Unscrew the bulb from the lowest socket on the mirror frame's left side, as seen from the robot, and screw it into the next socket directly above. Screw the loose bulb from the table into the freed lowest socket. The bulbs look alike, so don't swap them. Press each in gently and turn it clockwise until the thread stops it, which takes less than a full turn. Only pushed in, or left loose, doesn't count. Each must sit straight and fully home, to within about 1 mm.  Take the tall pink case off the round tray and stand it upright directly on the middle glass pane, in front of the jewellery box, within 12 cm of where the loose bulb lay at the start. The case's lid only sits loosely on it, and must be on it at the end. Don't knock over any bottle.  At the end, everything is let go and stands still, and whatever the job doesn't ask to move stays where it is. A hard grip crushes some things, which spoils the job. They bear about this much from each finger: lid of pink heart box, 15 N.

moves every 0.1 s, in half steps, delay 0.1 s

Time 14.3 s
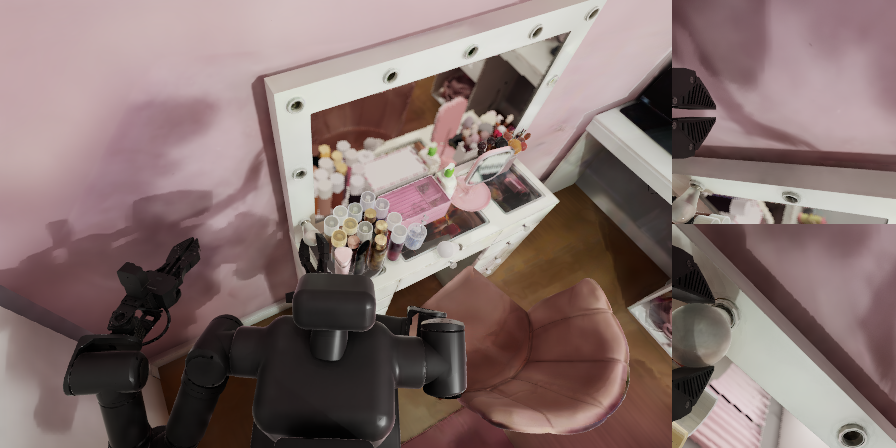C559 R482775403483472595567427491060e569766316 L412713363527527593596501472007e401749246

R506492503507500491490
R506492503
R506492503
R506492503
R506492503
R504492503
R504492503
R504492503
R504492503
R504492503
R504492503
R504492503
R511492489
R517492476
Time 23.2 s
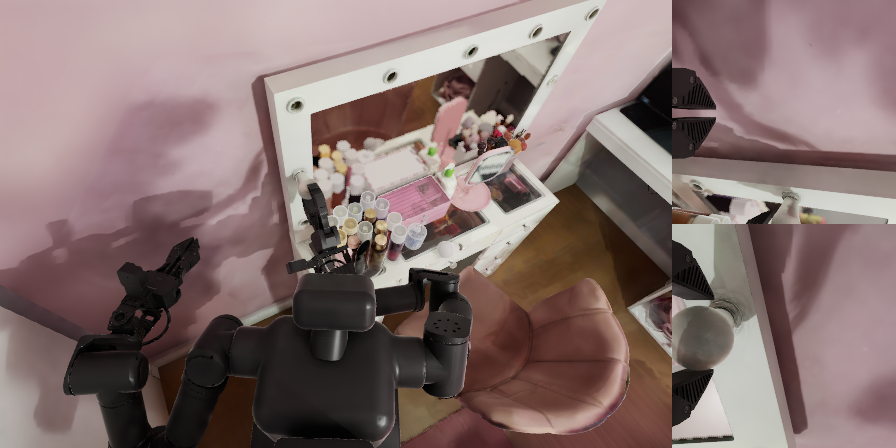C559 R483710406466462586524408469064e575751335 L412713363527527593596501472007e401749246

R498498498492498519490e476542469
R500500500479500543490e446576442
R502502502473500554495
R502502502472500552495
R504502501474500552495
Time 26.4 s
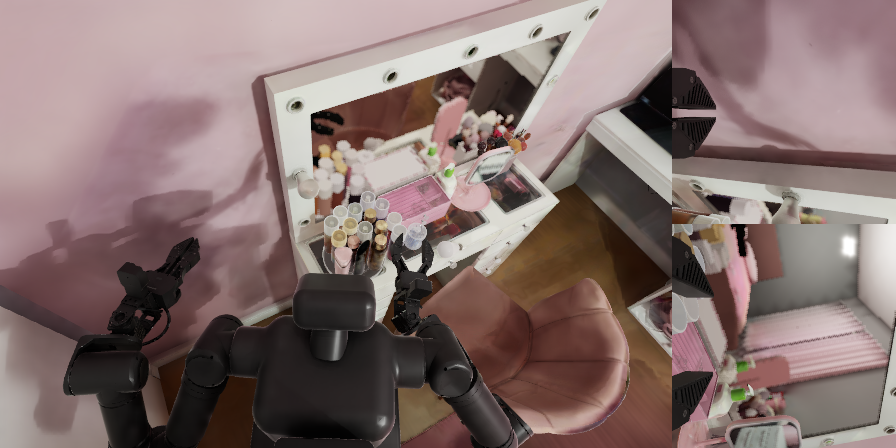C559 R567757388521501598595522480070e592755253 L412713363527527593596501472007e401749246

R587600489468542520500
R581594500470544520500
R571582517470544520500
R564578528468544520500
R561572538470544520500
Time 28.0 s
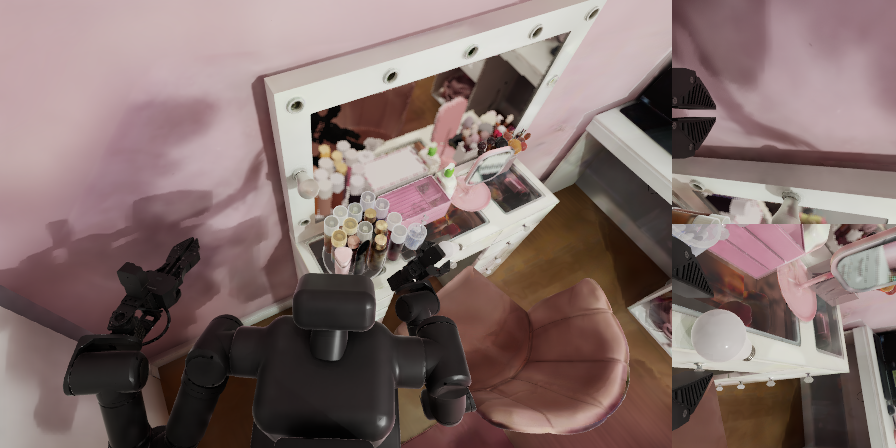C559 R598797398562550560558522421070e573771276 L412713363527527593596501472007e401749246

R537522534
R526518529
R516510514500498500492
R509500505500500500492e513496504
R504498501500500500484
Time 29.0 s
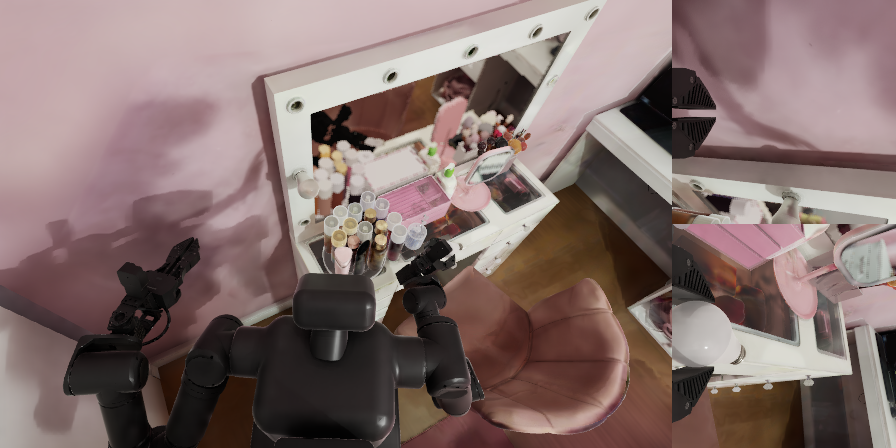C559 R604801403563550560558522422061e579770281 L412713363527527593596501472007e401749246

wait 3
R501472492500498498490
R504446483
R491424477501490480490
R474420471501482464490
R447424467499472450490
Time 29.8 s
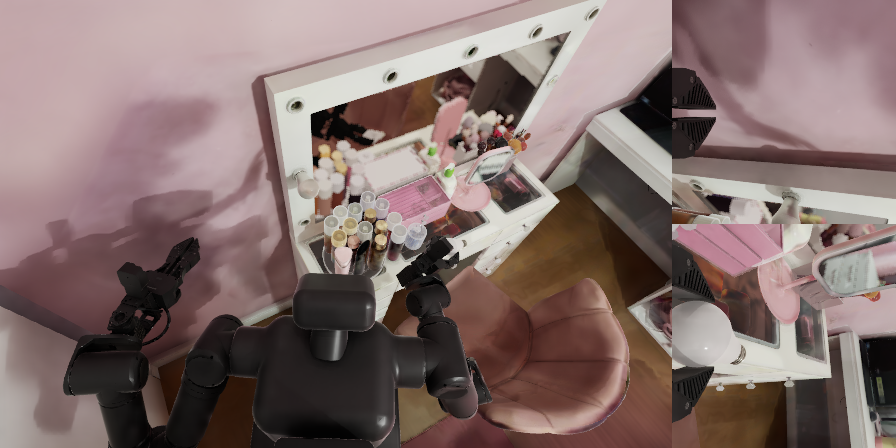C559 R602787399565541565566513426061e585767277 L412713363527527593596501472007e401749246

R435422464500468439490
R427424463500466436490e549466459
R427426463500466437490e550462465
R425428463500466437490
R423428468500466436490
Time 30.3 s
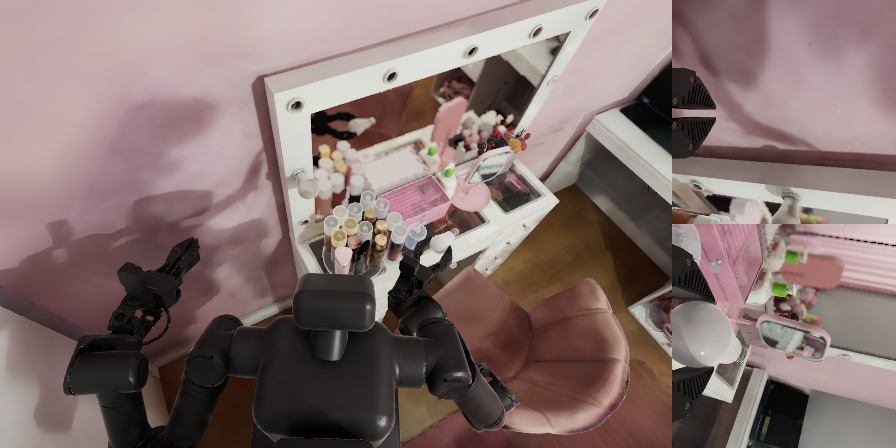C559 R585766391556503583580471447061e598758271 L412713363527527593596501472007e401749246

R416432471500466436490
R412436475502466437490e550456514
R403442482502468437490e540466525
R399448483502470435490
R388450490504468437490
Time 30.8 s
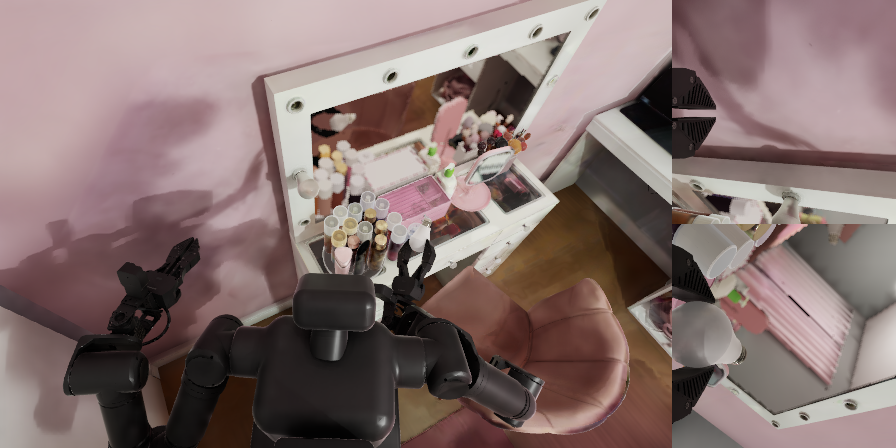C559 R562749385523477594560427467061e610748276 L412713363527527593596501472007e401749246

R384454493506468437490
R377460498508470436490
R373464500508470436490
R369470503508470436490
R371472503510472434490
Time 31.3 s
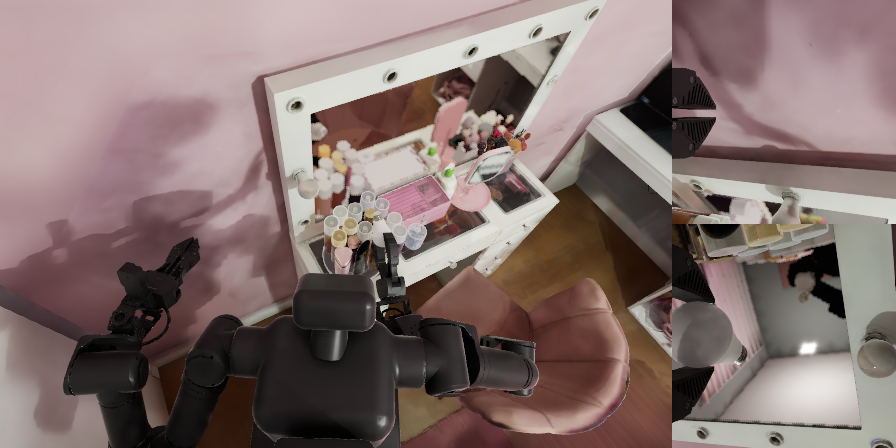C559 R530739385480471594517405474061e613746292 L412713363527527593596501472007e401749246

R374486506510478434490e483508557
R374496508510482434490e476516546
R377518512508492434490
R384524519512498436490
R388538521512504438490
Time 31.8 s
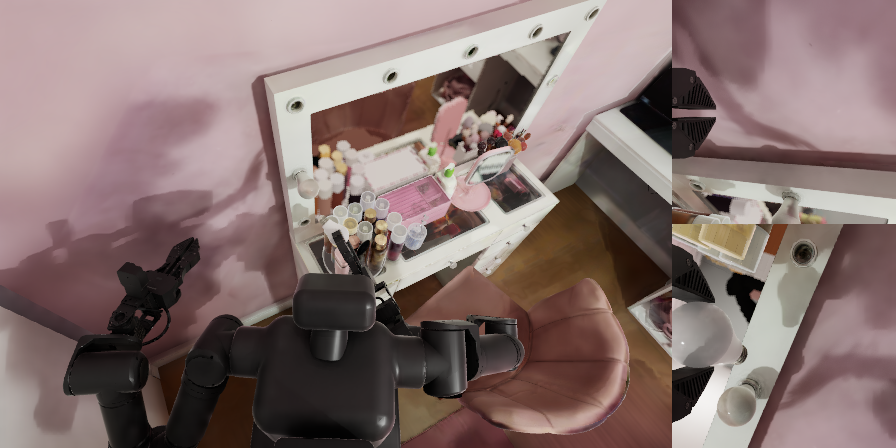C559 R497743386454488588462413468061e605751306 L412713363527527593596501472007e401749246

R398546521514512438490
R420550521515518446490e417550525
R442548520516520454490e421546510
R476558519515528462490
R496558517520532465490
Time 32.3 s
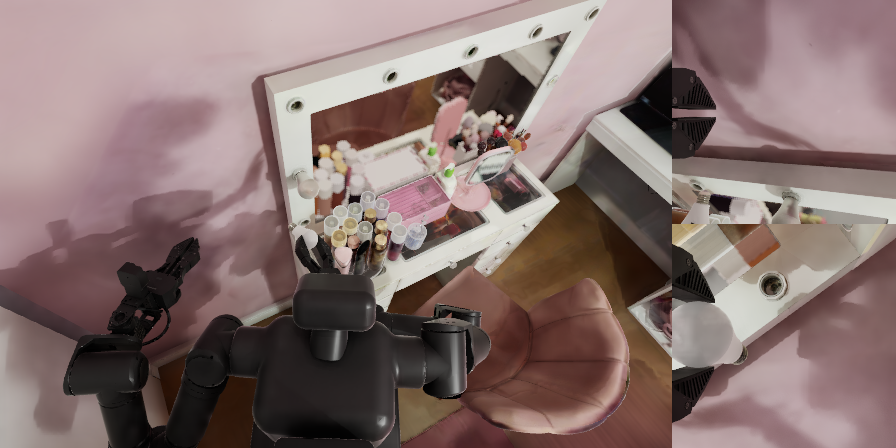C559 R480756391466495594421447469061e587761313 L412713363527527593596501472007e401749246

R510564515520534467490
R518564512520534471490
R522566511520536471490
R522566511520536471490e431526479
R511538509512520484490e456516486
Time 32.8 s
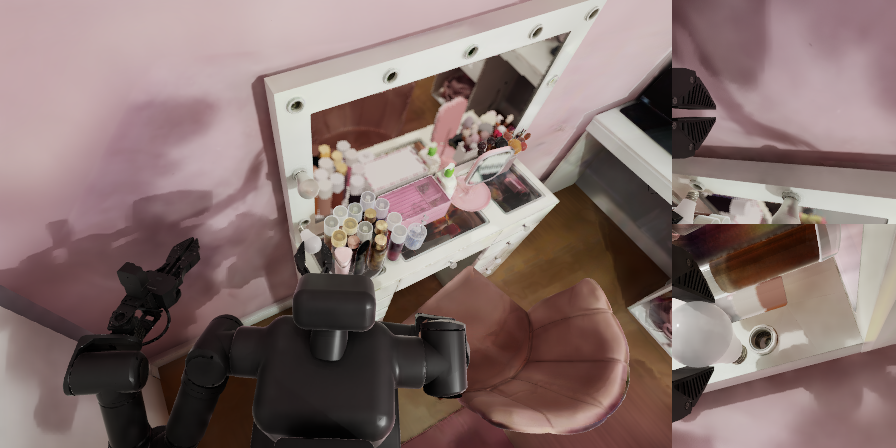C559 R485771394494481598403476490061e573767310 L412713363527527593596501472007e401749246

R505516505501506496490
R503498504
hold
hold
R504500512498502500506
R507502521496500499500
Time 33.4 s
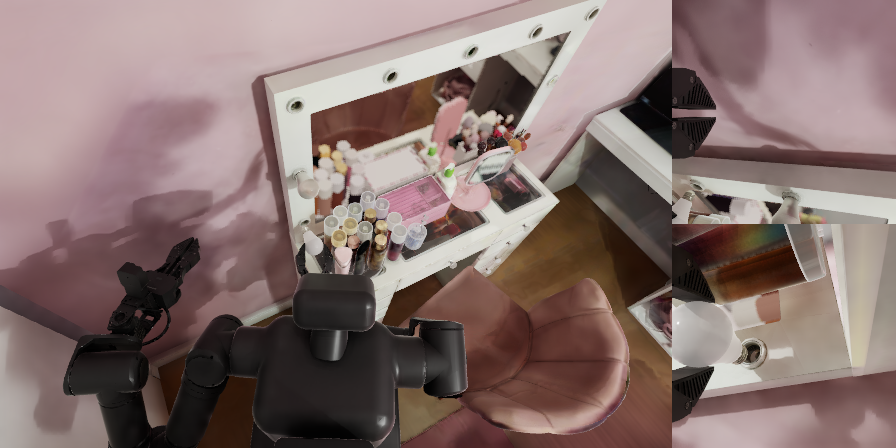C559 R485774395497481598403478493061e569769310 L412713363527527593596501472007e401749246

R503500526
R501498526498500498500
R495500525e495492525
R491496523e489492528
R489496522
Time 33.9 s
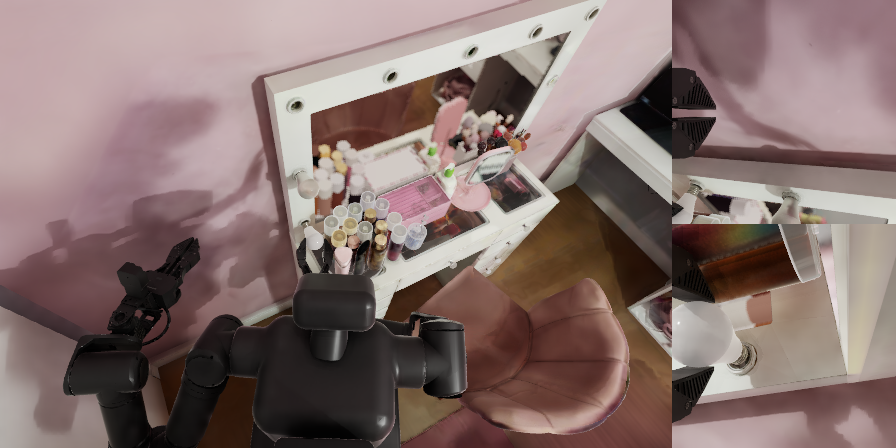C559 R485774401496483599402479493061e568768312 L412713363527527593596501472007e401749246

R489498522
R492500515494500513500
R499500506487502528500
R500502502481502541500
R500502502478500545500
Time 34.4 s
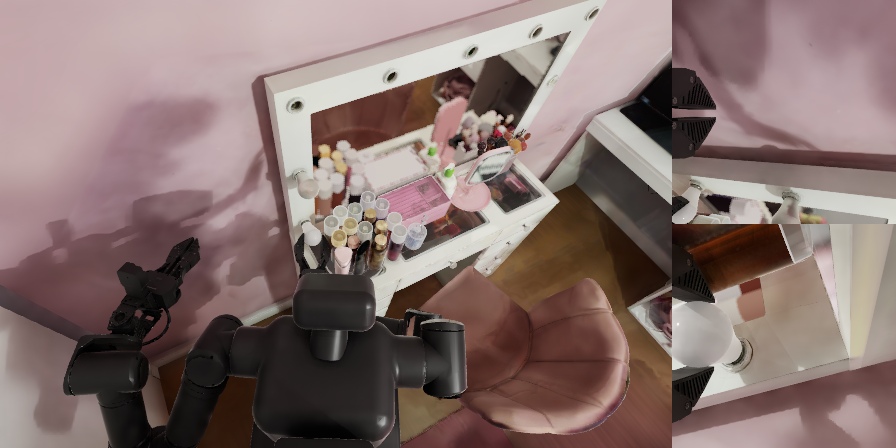C559 R484774404499491600408462496061e565768313 L412713363527527593596501472007e401749246

R501502504476502551500
R501502504475502554500
R500502502473502556500
R500502502473502556500
R500500500484502532500
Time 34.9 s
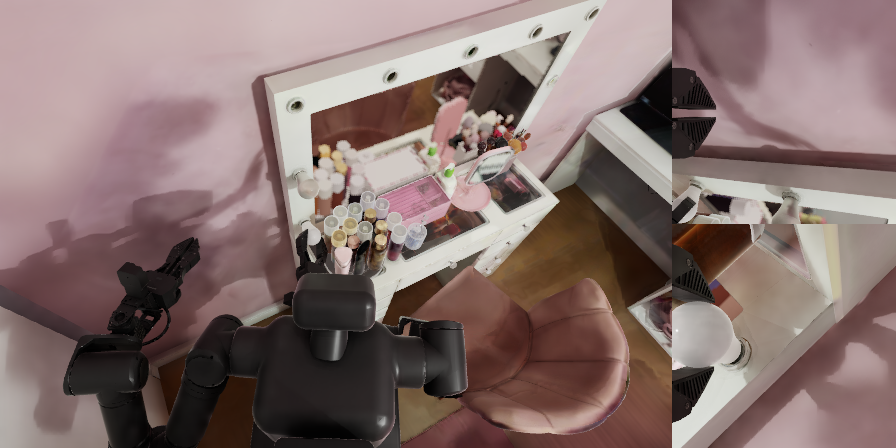C559 R483775405499514599437423510061e561770309 L412713363527527593596501472007e401749246

R500500500497502508500
hold
hold
hold
hold
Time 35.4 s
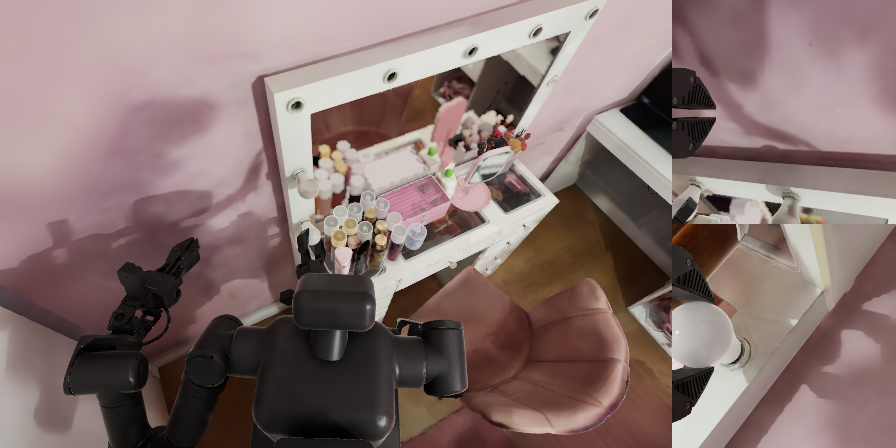C559 R483775405499516599440421512061e560771307 L412713363527527593596501472007e401749246

R502500500489500522500
R500500502479502543500
R500500500476502551500
R500502500476502551500
R500502498476502549500
R500500498476502549500
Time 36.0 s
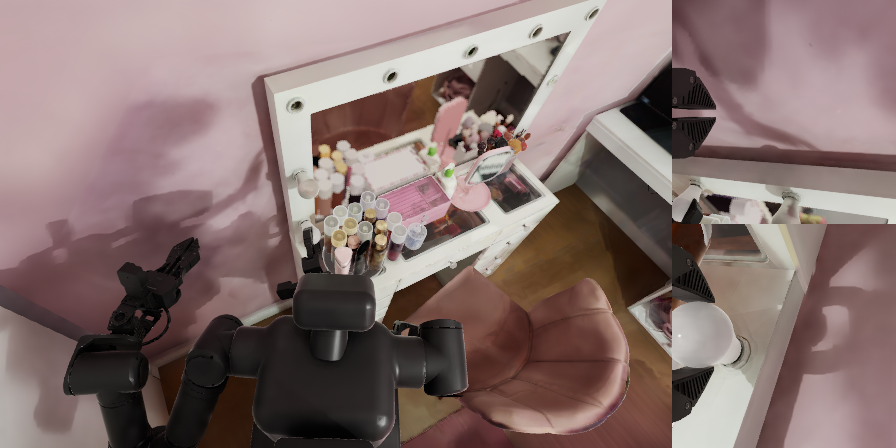C559 R483776405489533594478407530061e559771305 L412713363527527593596501472007e401749246

R500500498474502552500
R500502498474502552500
R502502498476502551500e515502490
R502502500476502549500e517500490
R502500500486500530514
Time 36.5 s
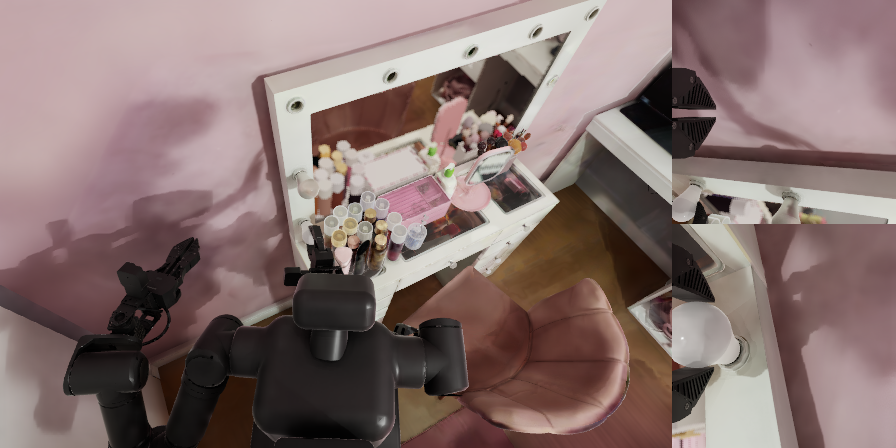C559 R482776405471544585521416550062e561772302 L412713363527527593596501472007e401749246

R504500499493500511507
R502500500513500474505
R500500502527500444500
R490504497531496431500e497482567
R490500499533496431500e497482557
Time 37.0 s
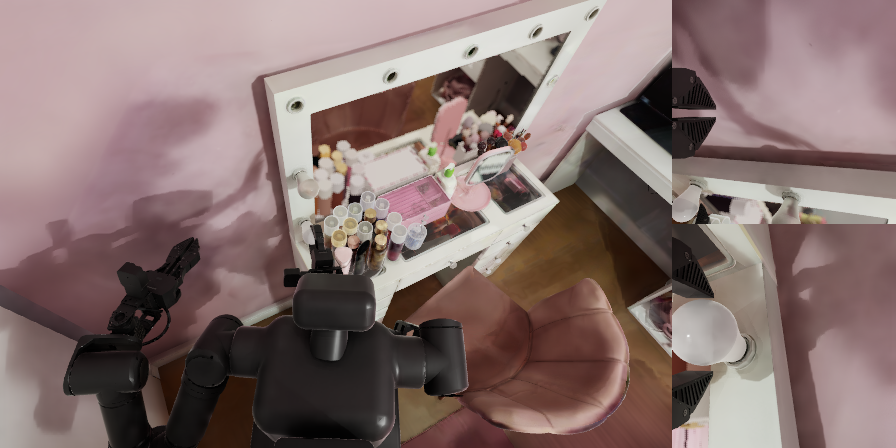C559 R484776405484539591498408539069e561771306 L412713363527527593596501472007e401749246

R492498503533496431495
R494504501531496431495
R496504501519498459491
R498506500506500487491
R498500500490500519491
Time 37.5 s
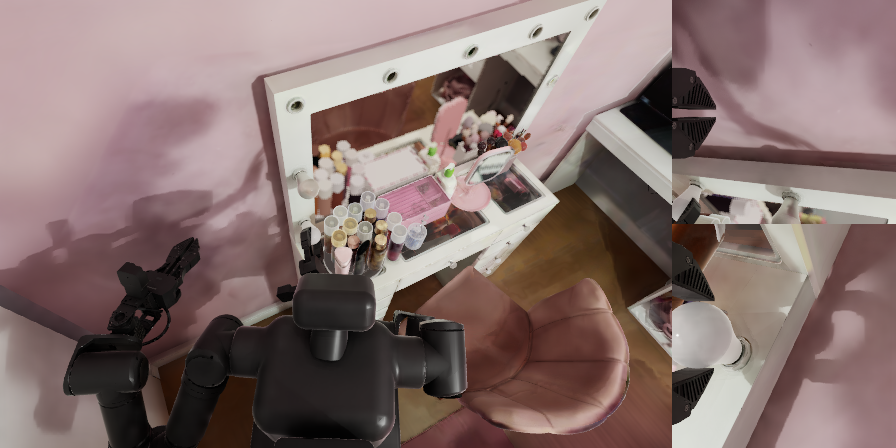C559 R483775405496523597458411519061e560769313 L412713363527527593596501472007e401749246

R496502499477498543491
R498500500474500552495
R500500500476500551495
R502500500474500552495
R504500499474502550506
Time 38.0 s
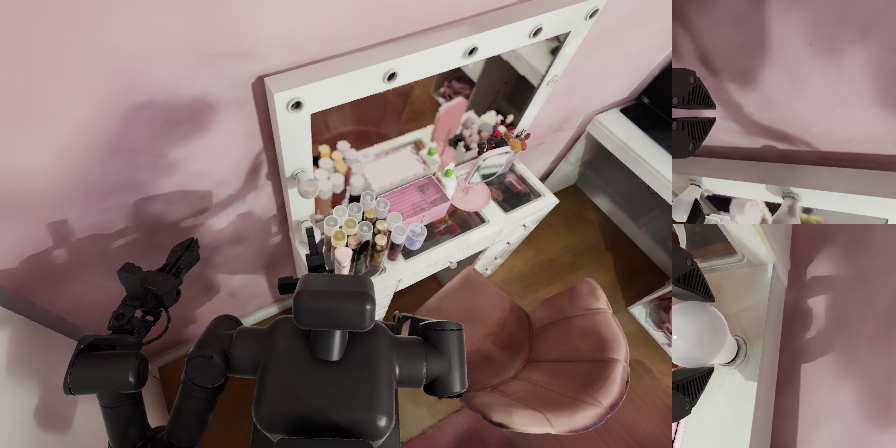C559 R481776405481538590497408538062e562769310 L412713363527527593596501472007e401749246

R504500499474502550500
R504502499474502550500
R508502501484502530514
R510502501493502511513
R502502498498500502511
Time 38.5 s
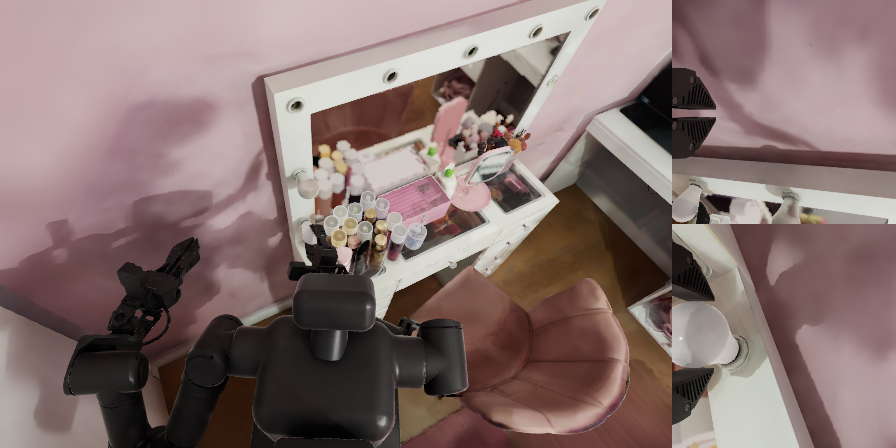C559 R482776405468544584526419553071e564771305 L412713363527527593596501472007e401749246

Re507498507
Re507498507
hold
hold
hold
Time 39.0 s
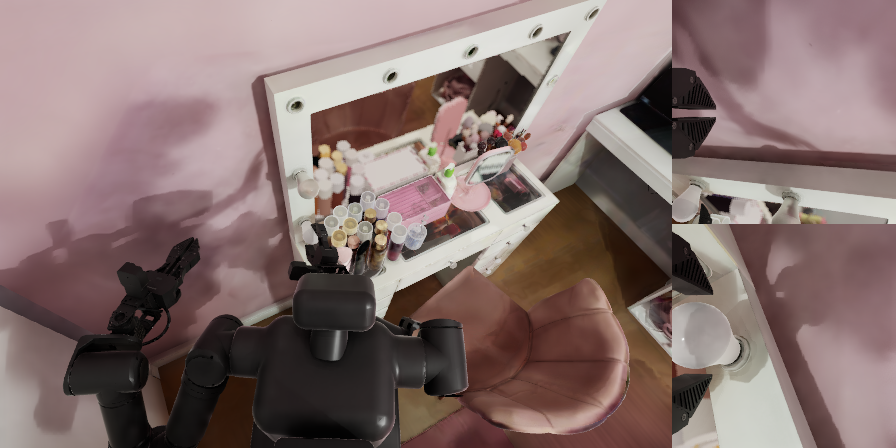C559 R482776405468545584526419553075e567771303 L412713363527527593596501472007e401749246

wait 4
R498482472504498501500
R499466444506496503500
R493478430520486512500
R494494436534478516500
R508514438535480518500
R513514444535484520500
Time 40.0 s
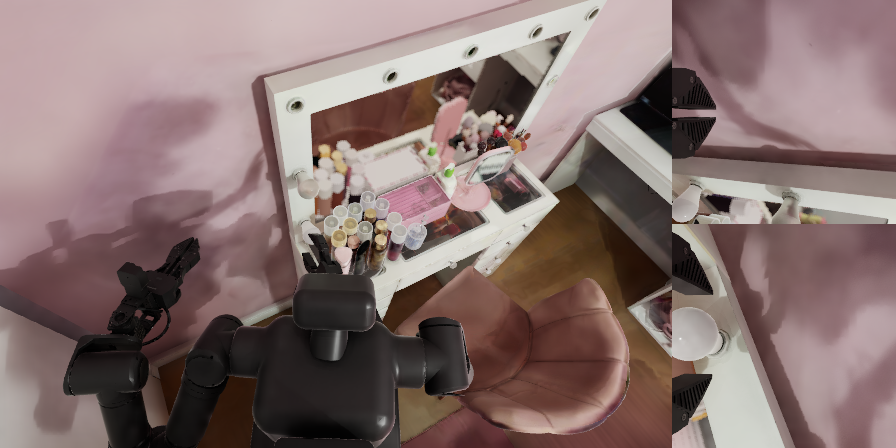C559 R480769390453518586531412536075e578770292 L412713363527527593596501472007e401749246

R518522449525492525500
R522530455516500528500
R525530460507510535500
R528536464499518538500
R528536466494522543495
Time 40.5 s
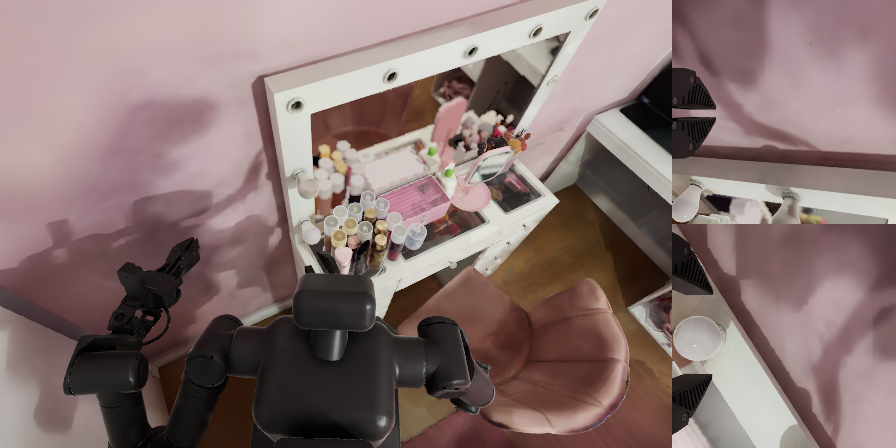C559 R486773379456490589558421520075e586766279 L412713363527527593596501472007e401749246

R528538466490524546495
R530538468488524546492
R528536468488524546494
R530536470490524546494
R529536472490524546500
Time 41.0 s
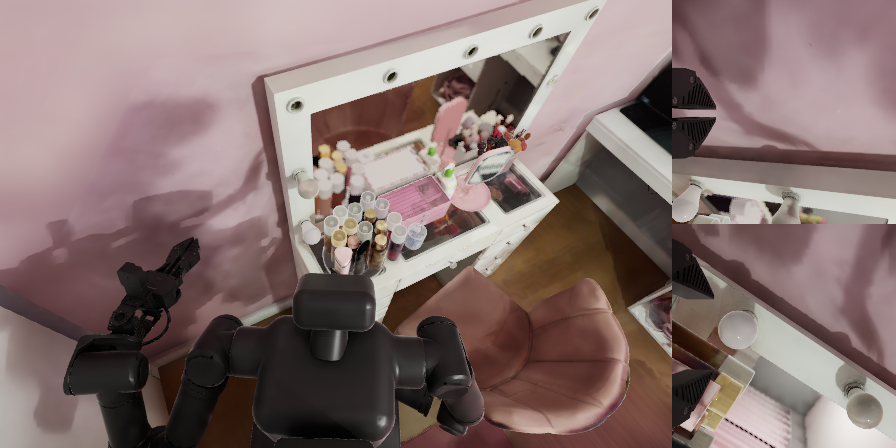C559 R493780371482484597589454509066e576769269 L412713363527527593596501472007e401749246

R530534484491528541500
R529530494493528539500
R530528510492530535500
R533526522492532531500
R532522528494532531500e446512531
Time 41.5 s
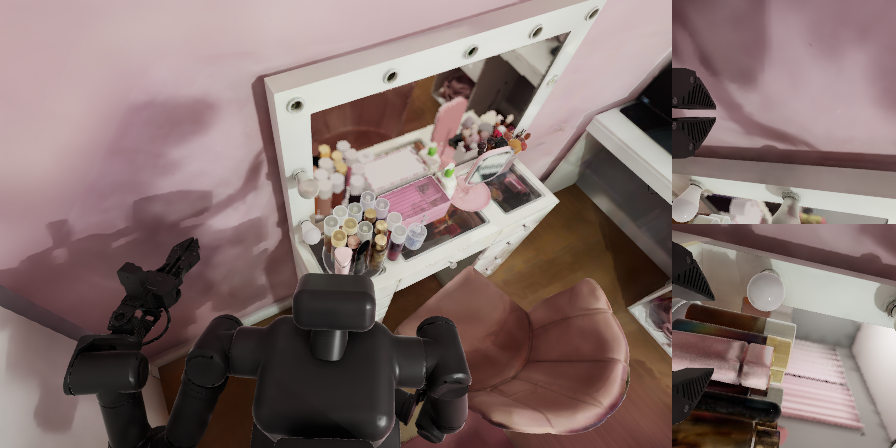C559 R502787371513490599598488485064e563771267 L412713363527527593596501472007e401749246

R533522534496532531500e447512539
R513508523498518516500
R503500510499506504500
hold
hold
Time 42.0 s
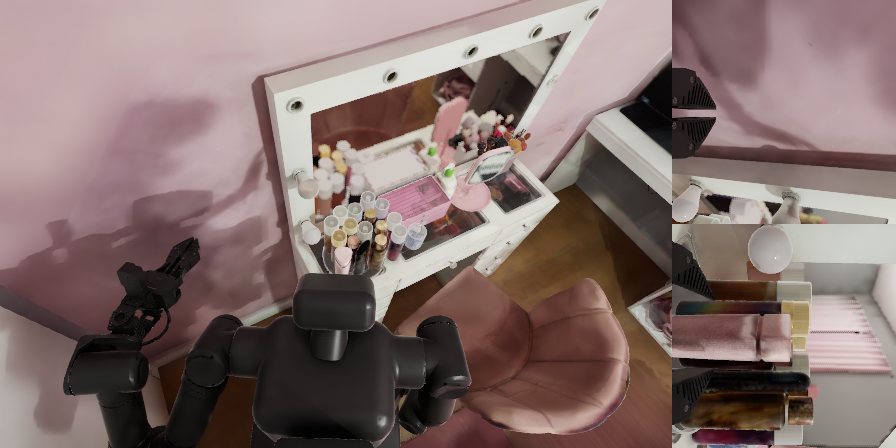C559 R506790375528495596596500472064e555772271 L412713363527527593596501472007e401749246

hold
hold
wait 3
R504498516
R510496533500502500500
R515494538502506500500
